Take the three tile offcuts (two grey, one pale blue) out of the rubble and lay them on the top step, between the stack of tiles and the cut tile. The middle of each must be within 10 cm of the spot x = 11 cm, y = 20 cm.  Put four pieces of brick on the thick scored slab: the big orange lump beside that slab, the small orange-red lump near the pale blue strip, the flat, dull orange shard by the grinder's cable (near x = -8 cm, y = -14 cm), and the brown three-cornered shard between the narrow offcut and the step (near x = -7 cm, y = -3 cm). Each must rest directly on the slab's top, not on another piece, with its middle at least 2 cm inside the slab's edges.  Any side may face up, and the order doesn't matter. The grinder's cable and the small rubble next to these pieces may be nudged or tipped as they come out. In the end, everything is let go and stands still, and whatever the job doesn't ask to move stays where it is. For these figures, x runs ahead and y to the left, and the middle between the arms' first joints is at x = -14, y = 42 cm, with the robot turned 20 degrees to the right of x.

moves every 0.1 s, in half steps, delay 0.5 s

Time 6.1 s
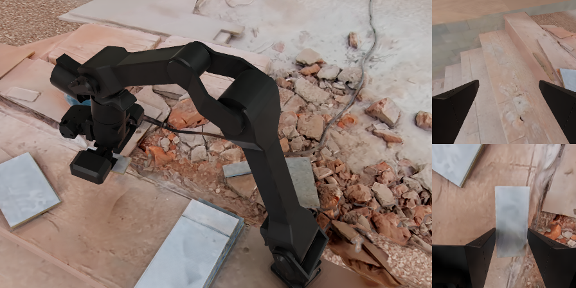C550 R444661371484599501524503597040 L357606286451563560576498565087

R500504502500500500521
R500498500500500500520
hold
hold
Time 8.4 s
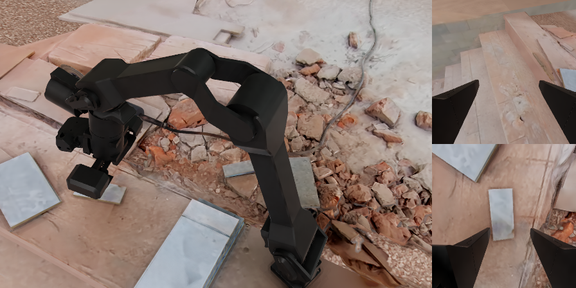C550 R448659372483598503534503594059 L357606286451563560576498565087

R554538562502536502500
R535536538502516500500
R516530518
R506516505
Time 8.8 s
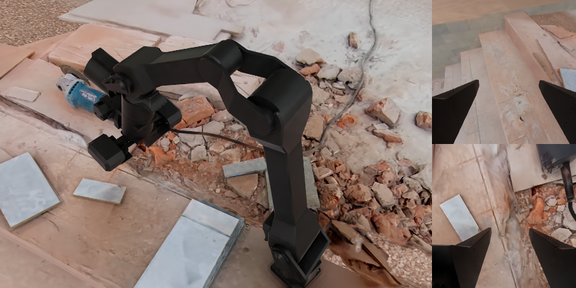C550 R461661387483598514575503566055 L357606286451563560576498565087

R502506502
hold
hold
hold
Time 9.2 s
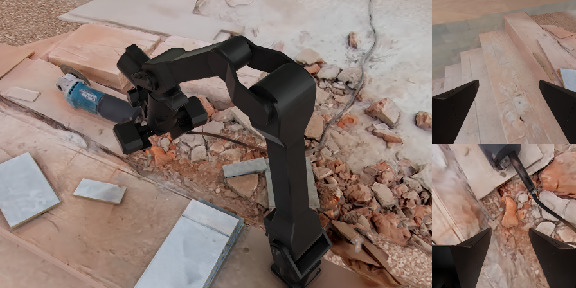C550 R469667396485597518585503553055 L357606286451563560576498565087

hold
R500512500
R500524500500502500500
R500546498498508500500
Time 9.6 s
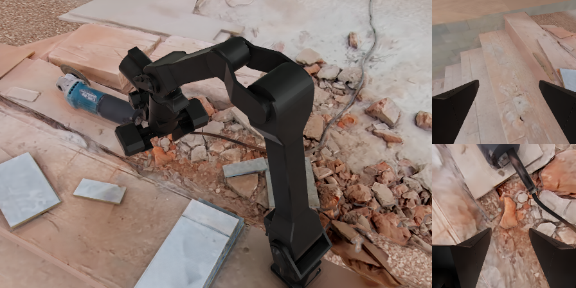C550 R469668396485597518585503553055 L357606286451563560576498565087

R498562498498512502500
R498562498500508500500
R500554500
R500538500
R500532498
R502518500498500500460
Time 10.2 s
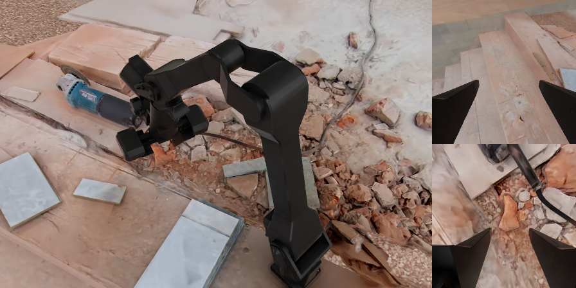C550 R469676396486597518587504549055 L357606286451563560576498565087

R500506500500500500460
R500500502500500500460
R502502500500500500461
R500500500500500500461
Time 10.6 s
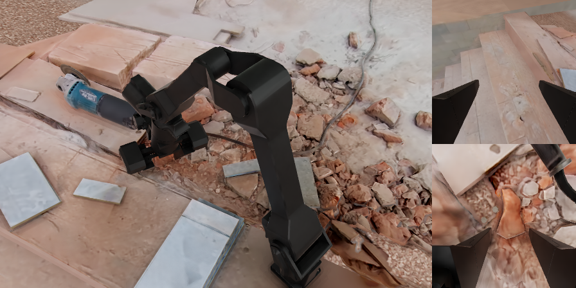C550 R469684396486597519587503548055 L357606286451563560576498565087

R502502500500502500461
hold
hold
hold
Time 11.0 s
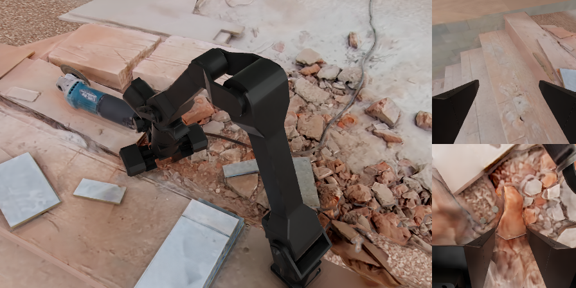C550 R469685396486597518587504549041 L357606286451563560576498565087

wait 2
R502488500
R502474500
R500440500
R500414502
R503398508
R505396515
R518412546502502502490
R529430575504502502490
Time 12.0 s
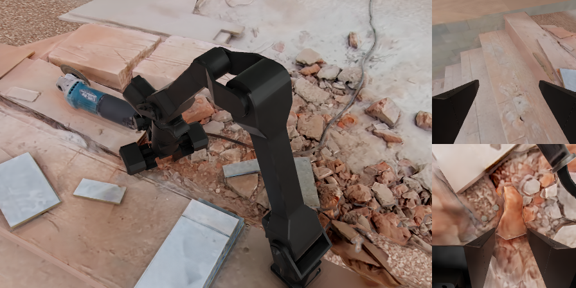C550 R469681396486597518587504548041 L357606286451563560576498565087

R544452605508506503490
R549466619510508503490
R550482627512510505490
R550490629514510505490
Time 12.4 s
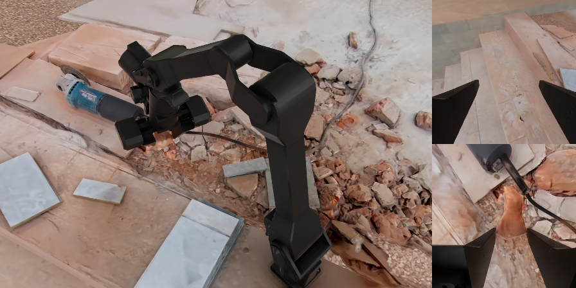C550 R471661400486597519588503547041 L357606286451563560576498565087

R550500627514512505490
R550504627514514505490
R550510629514512505490
R550516627512508503490
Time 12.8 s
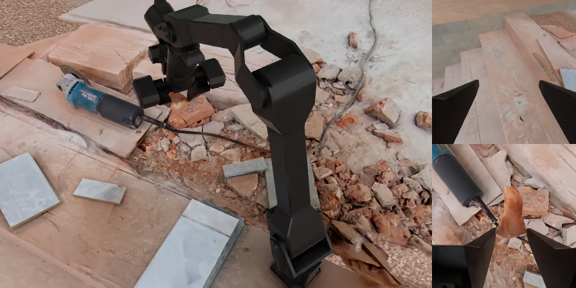C550 R481654423486596525591502542041 L357606286451563560576498565087

R545526619508504503490
R541532613506504503490
R528540581
R517542554504500502490
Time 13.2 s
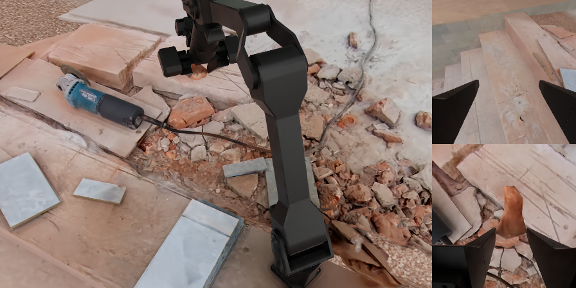C550 R492656448486593534594502534041 L357606286451563560576498565087

R505538527
R499528512
R498512504500500500521
R496502500500500500521
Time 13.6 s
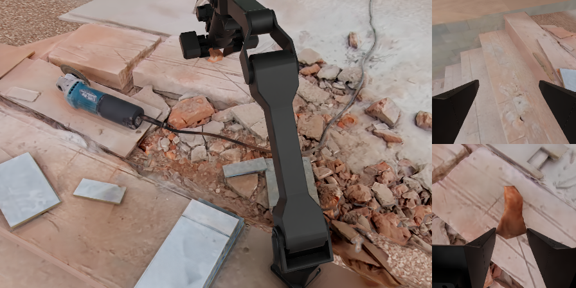C550 R501664469486591538595502531041 L357606286451563560576498565087

R496500498500500500520
hold
R496496502
R496498502
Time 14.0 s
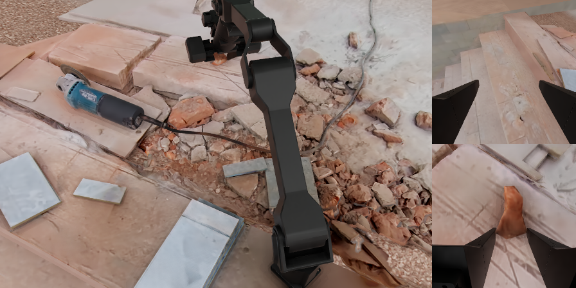C550 R502670473485591539595502531041 L357606286451563560576498565087

hold
hold
hold
hold
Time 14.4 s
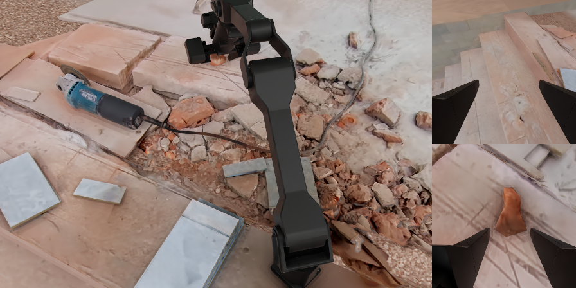C550 R502670473485591539595502531059 L357606286451563560576498565086

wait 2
R500486500
R498474498
R504452484500494500500
R505436470498490498500
R511442433497480494500
R516456401495472489500
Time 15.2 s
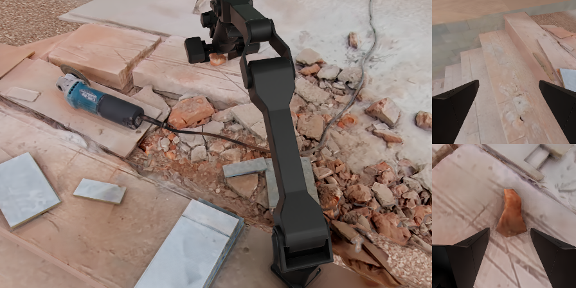C550 R502670473485591539595502531059 L357606286451563560576498565087

R520476379492450483496
R520484373490434479500
R520492381488426477491
R519498391488426477500
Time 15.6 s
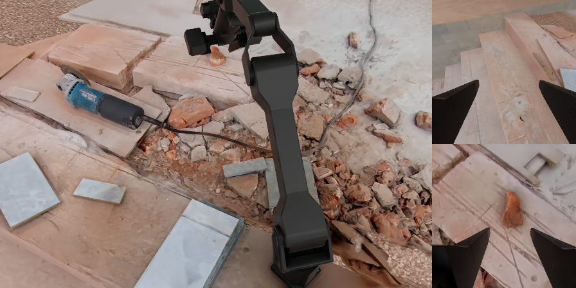C550 R503658466485592537593501537059 L357606286451563560576498565087

R518504399488424475500
R517506403488424475500
R518510395488422475500
R521512387486422477500
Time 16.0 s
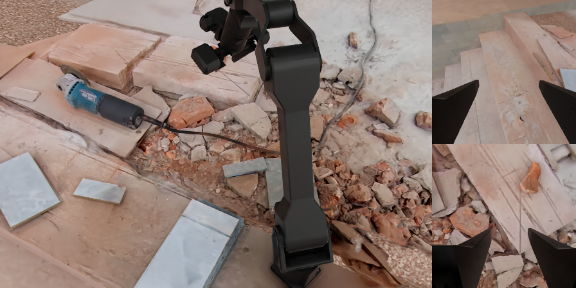C550 R506654442484596524570494571052 L357606286451563560576498565087

R522520374488432479500
R523526366490442483500
R522536382493462487500
R519540403497476492500
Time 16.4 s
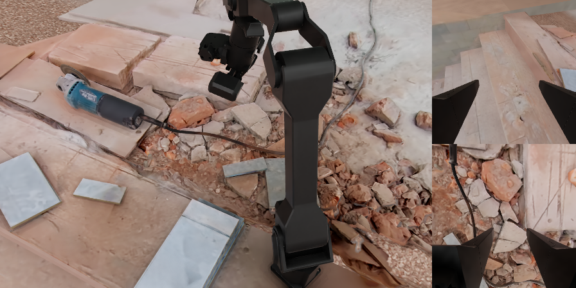C550 R508655421491599509523493597048 L357606286451563560576498565087

R512536441498490496500
R505530468
R501516490
R502506496
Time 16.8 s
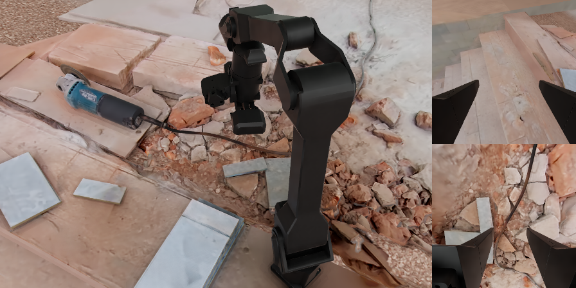C550 R513660394501600500481500598048 L357606286451563560576498565087

hold
hold
R498508500
R498520500
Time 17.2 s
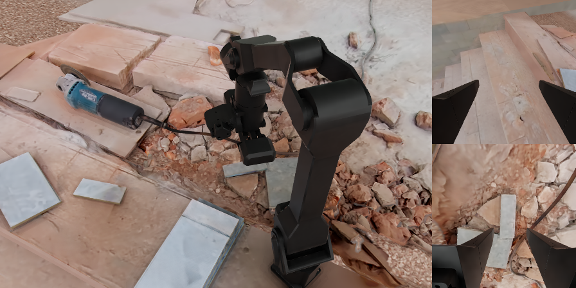C550 R514666386503600500477501597048 L357606286451563560576498565087

R498538500502502500500
R498552500
R498552498500502502500
R500546500
R500536500
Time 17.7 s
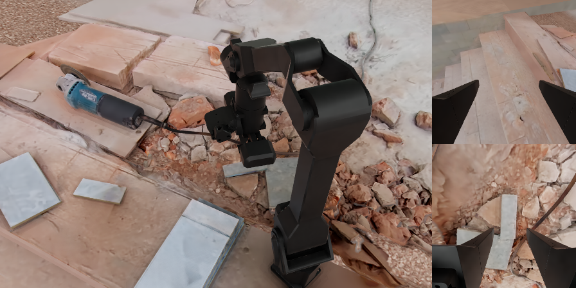C550 R514668386502600500477501597048 L357606286451563560576498565087

R500530498
R500516498500500500460
R500506500500500500460
R500500500500500500467
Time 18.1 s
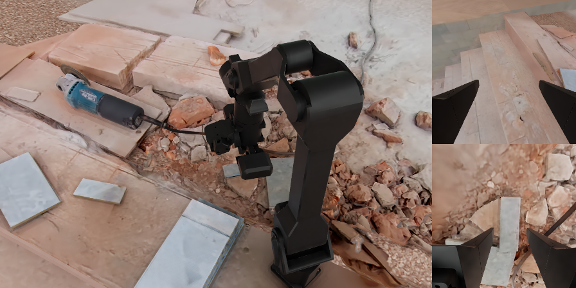C550 R514677386502600501479500598048 L357606286451563560576498565087

R500500500500500500473
R500500502500500500473
R500500500500500500473
hold
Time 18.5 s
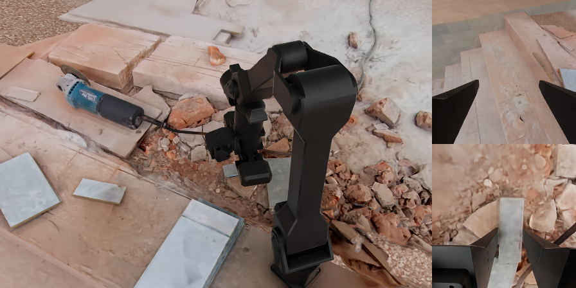C550 R514681386502600501479500598029 L357606286451563560576498565087

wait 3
R500488500
R500476500
R492446501
R486424497500504500490
R455410486500510502490
R431408469500514504490
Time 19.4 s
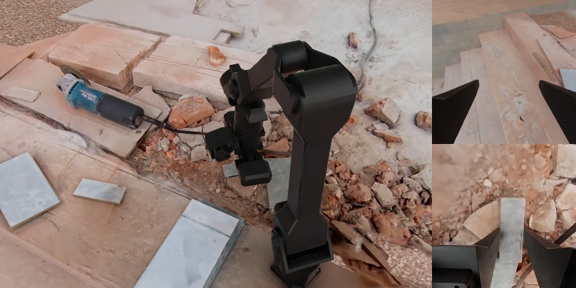C550 R514681386502600501479500598029 L357606286451563560576498565087

R406426455499520506490
R395442446499528508490
R388462437499534510490
R386474433499536512490
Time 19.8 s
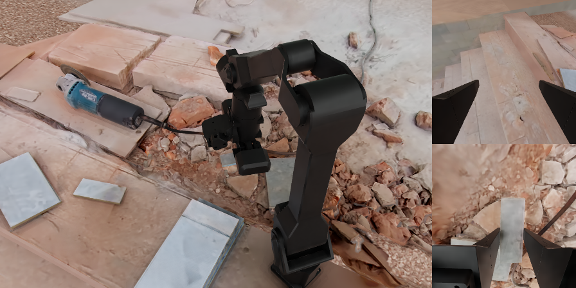C550 R511667385502600500481500598029 L357606286451563560576498565087

R388496429497534510490
R389508427497526508490
R410532431499518506490
R430550437500512504490
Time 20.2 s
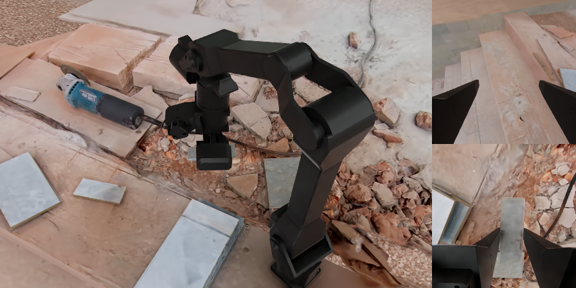C550 R490655375497600500499500600029 L357606286451563560576498565087

R468564457500506500490
R491564471
R501550486
R500534496
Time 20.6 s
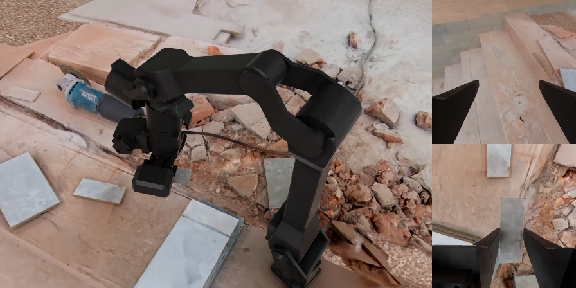C550 R469656361492600499518502598029 L357606286451563560576498565087

R500516500500502500521
R500504500500502500521
R500500500500500500520
hold
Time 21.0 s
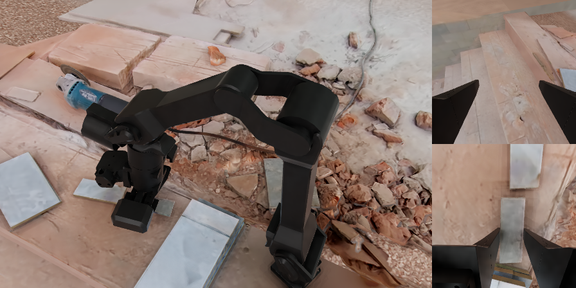C550 R465669354492600499520502598029 L357606286451563560576498565087

hold
hold
hold
hold
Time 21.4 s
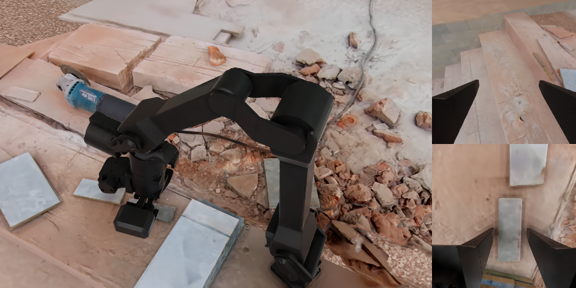C550 R465670354492600500521502598050 L357606286451563560576498565087

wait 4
R500488500
R500476500
R497452508
R499436514500498502500
R524438526500494502500
R547450535502492500500
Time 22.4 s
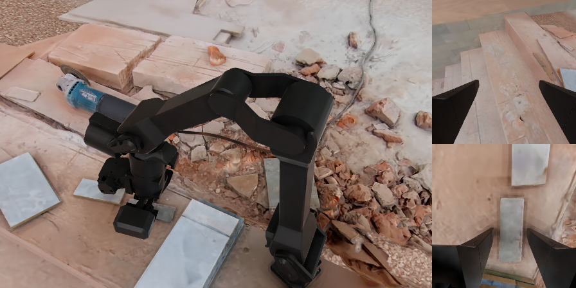C550 R465670354492600500521502598048 L357606286451563560576498565087

R582470542502482498526
R606484548502474500526
R620504550502466500513
R620514548502464500500
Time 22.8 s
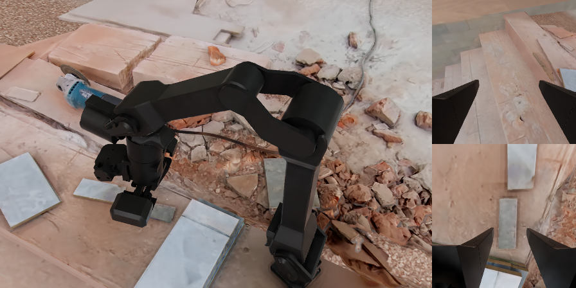C550 R467659357491600499519502598048 L357606286451563560576498565087

R618526544502468500500
R619534542502474500500
R595544533502484498500
R574546525502490500500
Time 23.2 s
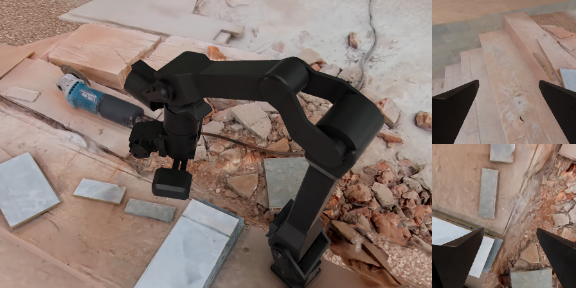C550 R486656366492600499503501600074 L357606286451563560576498565087

R541540514
R521530508
R506514503
R502504502
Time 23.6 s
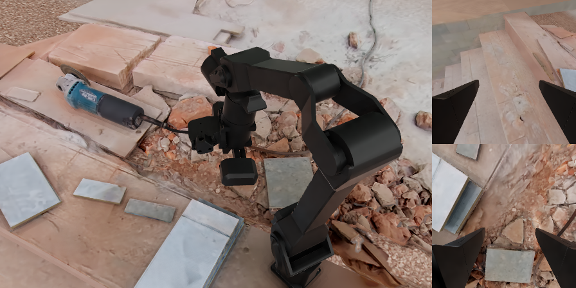C550 R509662373492600498484500599074 L357606286451563560576498565087

hold
hold
hold
hold
